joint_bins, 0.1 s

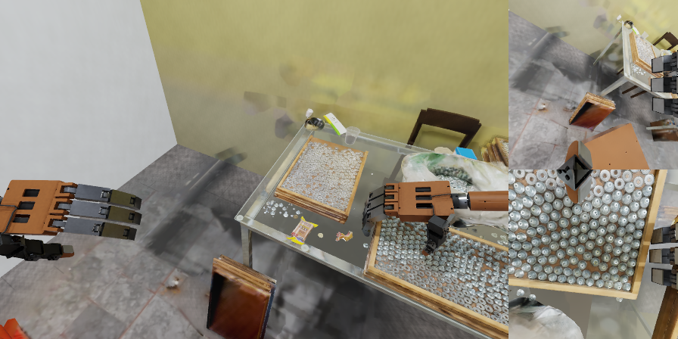R joints 131 -55 -82 -48 84 95 -96, 497 -487 71, -22 -47 -85, -93 -15 33, 114, tips -128 -30 147, -226 -162 112, -203 -194 109, -176 -221 96. L joints -113 -61 -123 56 -104 -136 -68, 439 441 180, 31 3 -95, 66 -73 19, 121, tips -131 38 143, -217 178 106, -192 209 104, -161 232 94. Torso joints 556. Base. Camera 85 2 736, 74 0 -67, -1 -100 0

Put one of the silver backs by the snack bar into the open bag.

128 128 128 129 128 128 127 255 128 128 128 128 128 128 128 128 128 128 128 128 128 128 128 128 128 128 128 255 128 128 128 128 128 128 128 128 128 128 128 128 128 128 128 128
